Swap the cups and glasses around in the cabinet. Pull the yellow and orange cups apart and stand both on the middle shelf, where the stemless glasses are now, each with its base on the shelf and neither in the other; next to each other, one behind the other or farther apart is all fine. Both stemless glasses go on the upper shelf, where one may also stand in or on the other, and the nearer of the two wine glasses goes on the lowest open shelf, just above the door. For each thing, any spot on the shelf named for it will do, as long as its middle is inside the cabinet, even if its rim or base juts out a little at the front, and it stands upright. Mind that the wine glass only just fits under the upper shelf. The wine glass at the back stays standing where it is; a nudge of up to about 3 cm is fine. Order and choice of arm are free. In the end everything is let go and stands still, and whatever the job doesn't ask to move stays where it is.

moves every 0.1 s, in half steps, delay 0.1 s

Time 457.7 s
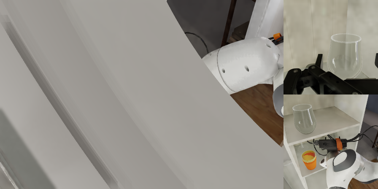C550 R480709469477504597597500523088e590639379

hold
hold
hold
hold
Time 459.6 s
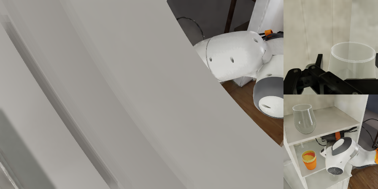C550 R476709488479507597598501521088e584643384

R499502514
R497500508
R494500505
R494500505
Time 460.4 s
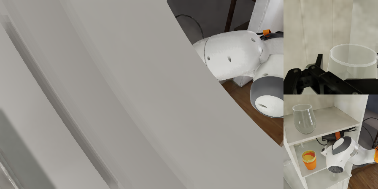C550 R476709489478506597598499522087e583643385

R499500501500500503460
R497500500500500503460
R499500499500500503460
R499500499500500503460
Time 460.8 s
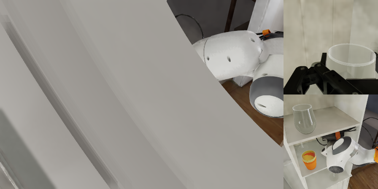C550 R476710490478505597598499522075e583644385

hold
hold
hold
hold
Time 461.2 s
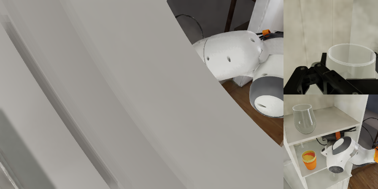C550 R476710490478505597598500522075e583644385

R499488493
R502478487
R502468482
R505460476
R507462478
R510466481
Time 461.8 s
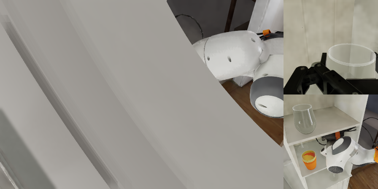C550 R475708488477505597597501523075e583643385

R514474485
R513480488
R513482488
R513482488
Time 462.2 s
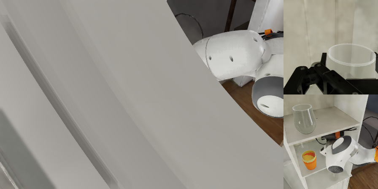C550 R475707488477505597597502523075e584643384

R513484488
R515490489
R513496494
R510500496
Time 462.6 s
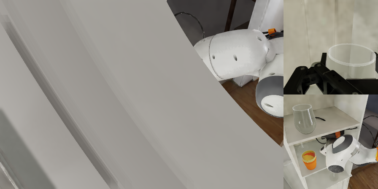C550 R476704487477505597597500523075e586642384

R504502499
hold
hold
hold
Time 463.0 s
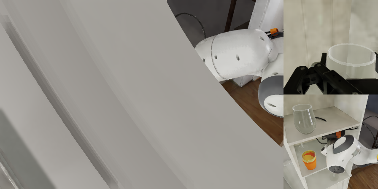C550 R477705486478505597598500522075e587641383

R497500503
R497500503
R497500503
R497502503
R497500503
R497502503
R511502479500502500490
R523500457
R534502418
R543500389500502500490
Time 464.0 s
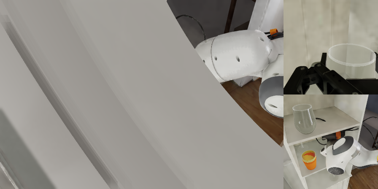C550 R478705483479505598598500521075e588640382

R548496371
R548492365
R549492367
R551492371
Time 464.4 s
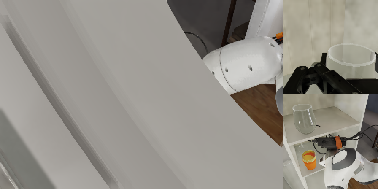C550 R482706463480505598598500520075e593638377

R549492372
R548492374
R546490375
R545486373
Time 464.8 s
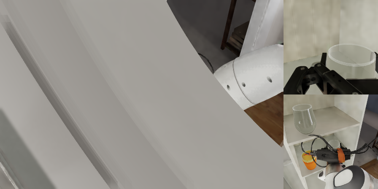C550 R486706446481505598598500519075e599635373

R543466378
R542448379
R539406403
R535374425
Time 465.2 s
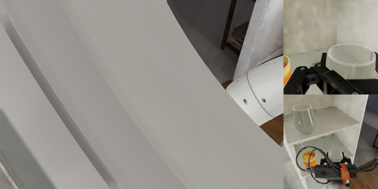C550 R492701424481505598598499519075e606633369

R523344460
R509326483
R501316499
R500314503497502503490
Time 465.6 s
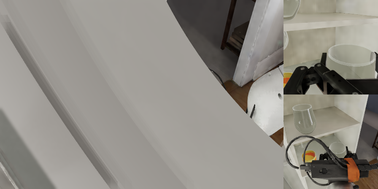C550 R494677419480504598598499520075e618632368

R498320510
R498326515
R485358543499498501490
R472388568499494499490
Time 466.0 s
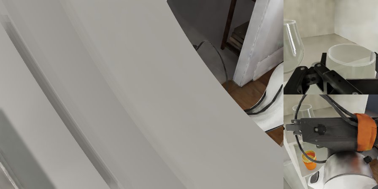C550 R495654419481505598598500519075e625632369

R458436600499494499490
R447466620500494500490
R444490629503496500490
R442502630506496500490
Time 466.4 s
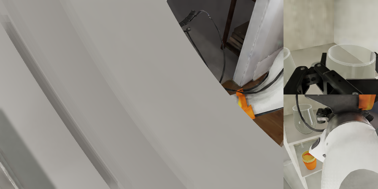C550 R493645432481508598598501519075e625632371

R456516604506496500490
R472524582507496502490
R479516548506496503490
R480504523505494506490
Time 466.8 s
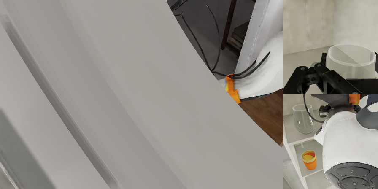C550 R491648449483507598599498517075e621632372

R481504512503494506490
R481504509503492506490
R481504509503492506490
R481504509503492506490
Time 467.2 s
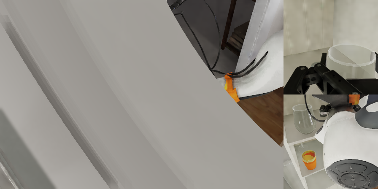C550 R491648449483507598598498517075e621632372

R484504509503496503490
R490504507
R494504503
R496506501
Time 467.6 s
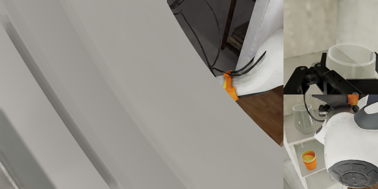C550 R489648450480505598598500520075e620632372

R497506503
R499506501
R499506501
R499506501
R499506501
R499506501
R499506501
R499506501
R499506501
R500506500
R499506499
R499506499
R499506499499500501514
R500506500499500501513
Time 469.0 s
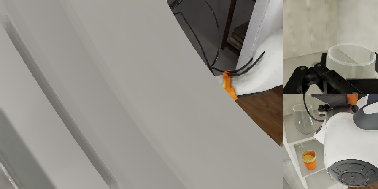C550 R488648450480505598598500520075e620632373

R501506499499500501513
R501500499500500500507
R507488496
R510480496
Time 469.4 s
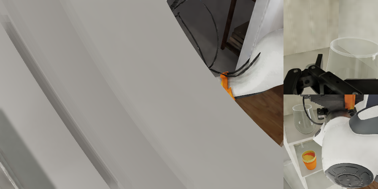C550 R487651450480505598598500520088e619632373

R510478496
R510480496
R507486496
R504494496
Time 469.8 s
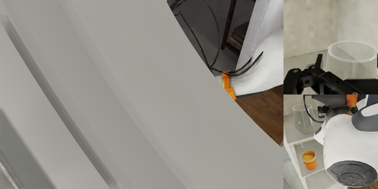C550 R488649450480505598598502520088e620632373

hold
R508494476
R519486456500502497500
R531486424
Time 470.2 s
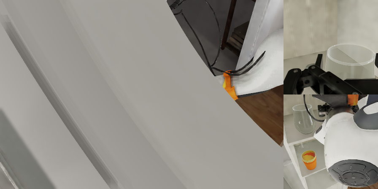C550 R488647449480505598598501520088e621632372

R544490399
R536520384501494499500
R526548380501484499500
R503594398504472499500
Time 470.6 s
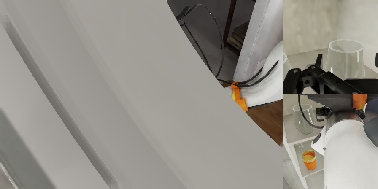C550 R490647432476504597597500524088e625632370

R486626416506464503500
R470646430508456506500
R462654440510452508500
R458654441508452509500
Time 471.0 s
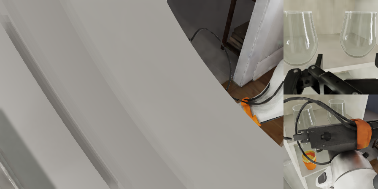C550 R486667420457501590590498543088e628632370

R454654440507452510500
R451654442505454509500
R446656443504456510500
R442640463502462509500
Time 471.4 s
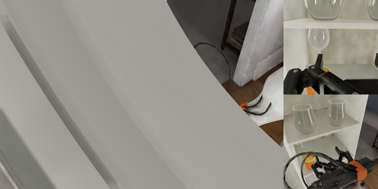C550 R480690411437496578578498563088e623632370

R437624478502466509500
R436582501501476507500
R435546518498484507500
R449516519498490507500
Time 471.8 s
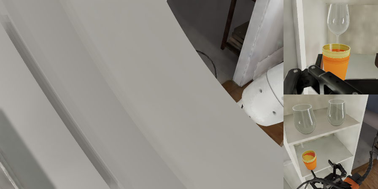C550 R474705408427495568569498573088e614632370

R461500514498494507500
R473500506497496506500
R480500505498496504500
R483502502497496503500
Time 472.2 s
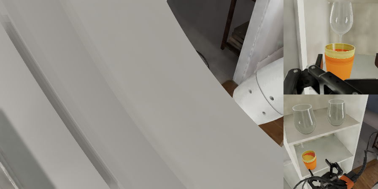C550 R470706409426493567568498574088e609633371

R484502503497496503500
R486504505
R490504504
R494502503
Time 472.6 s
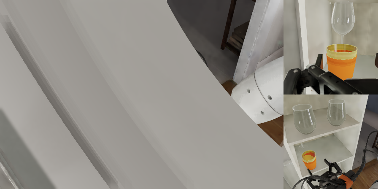C550 R469706410425493566566500575088e608633371

hold
hold
hold
hold
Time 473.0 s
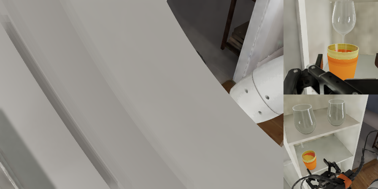C550 R468706410425493566566500575088e607633371

hold
R484498512500498500500
R465498524500494500500
R443500541500494500500
R427504550500494500500
R422506551
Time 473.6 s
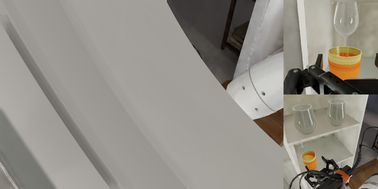C550 R464705413423493564564500577088e605633372

R421508547500496500500
R434510538
R447508531
R468508521
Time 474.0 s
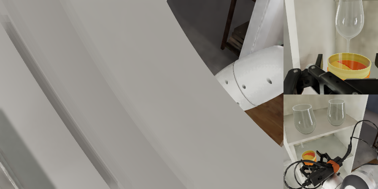C550 R455705421422493563563500578088e598635373

R482504513499502501500
R493502504
R496502498
hold
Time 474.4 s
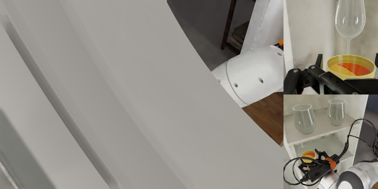C550 R452706424423493563563500578088e595637374

hold
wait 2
R499502499500502500460
R499502499500502500460
R500500497500502500460
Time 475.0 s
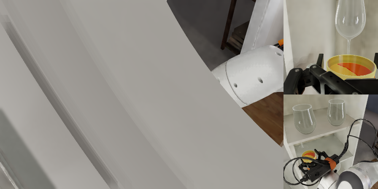C550 R452706424423493563563500578076e595637374

R500500497500502500460
R500500497500502500460
R500500497500500500460
hold
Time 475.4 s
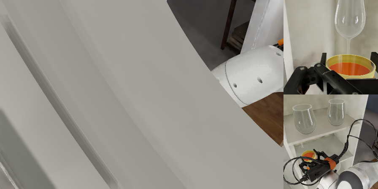C550 R452706424423493563563501577076e594637374

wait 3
R501486499
R501470499
R503446500
R504426502
R510408505501502499490
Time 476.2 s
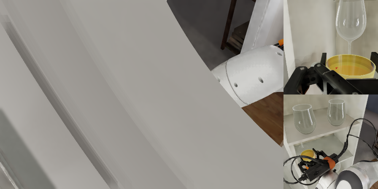C550 R451702423423493563563501577076e596636374

R514398506
R514406504
R511416501
R511446503
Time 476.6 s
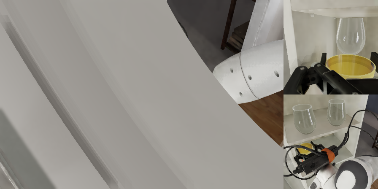C550 R451689423424492564564502577076e601635374

R511470506
R510488508
R508494509
R508494509
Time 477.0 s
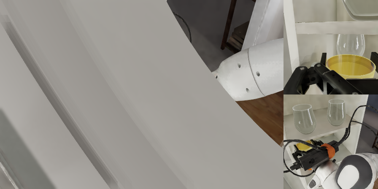C550 R451686422423492564564501577076e603634373

R508494509
R508492509
R505494506
R504498502
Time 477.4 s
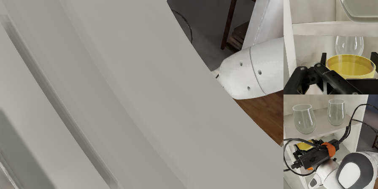C550 R452685423423493564564500577076e604634374

hold
hold
R501504499
R501504499
R501504499
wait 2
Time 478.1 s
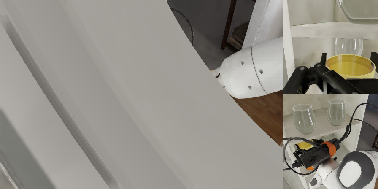C550 R452685423423493564564500577076e605634374

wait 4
R516498512
R533498524500504500490
R559498544500510500490
R582496558499514501490
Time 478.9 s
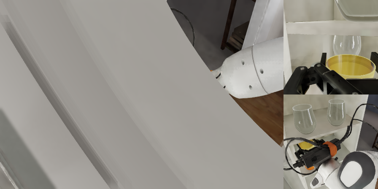C550 R454686426424494565565500576076e606633374

R594502566500518503490
R604508568501518501490
R597530560501516501490
R588550553501514501490
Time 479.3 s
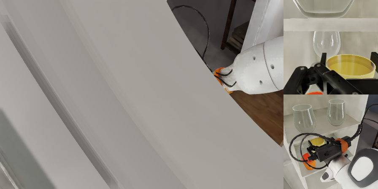C550 R467688436430495571571500570076e612632374

R561570534501510504490
R534582517503504506490
R511586503503498506490
R493586495503496506490
